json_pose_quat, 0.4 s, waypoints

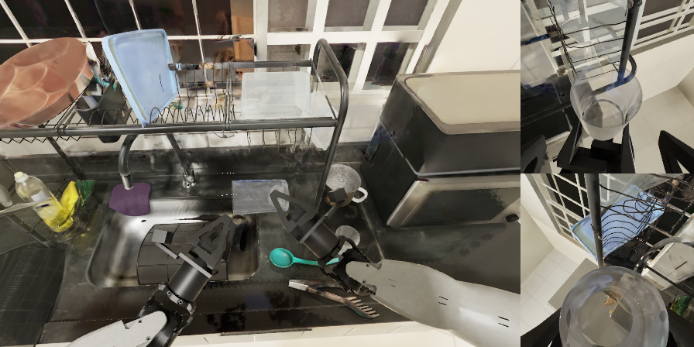R 467 23 365, 57 71 40, 57 1 -82, 66. L 417 119 344, 76 -56 34, -41 -2 91, 89. Base. Head 0 49. Camera 158 59 786, 66 -1 -75, -1 -100 0
{"right": {"position": [0.467, 0.023, 0.365], "rotation": [0.707, -0.543, 0.059, -0.449], "gripper": 0.066}, "left": {"position": [0.417, 0.119, 0.344], "rotation": [0.674, 0.544, 0.191, 0.462], "gripper": 0.089}, "base": [0.000, 0.000, 0.000], "head": [0.000, 0.853]}

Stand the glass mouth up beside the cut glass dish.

{"right": {"gripper": 0.055}, "left": {"position": [0.458, 0.090, 0.371], "rotation": [0.679, 0.538, 0.189, 0.463], "gripper": 0.090}, "head": [0.000, 0.851]}
